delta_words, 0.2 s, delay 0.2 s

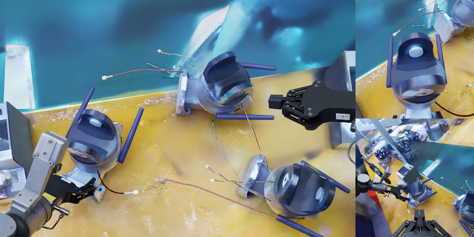R 147 636 206, -91 38 19, 38 53 76, 0. L -212 902 134, 24 82 51, 91 0 -42, 70. Camera 1004, 0 96 27, 100 0 0

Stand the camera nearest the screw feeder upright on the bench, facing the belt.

R right 0 L right 12 down 45 away 18 tipnear 2 cw 1 tipleft 1
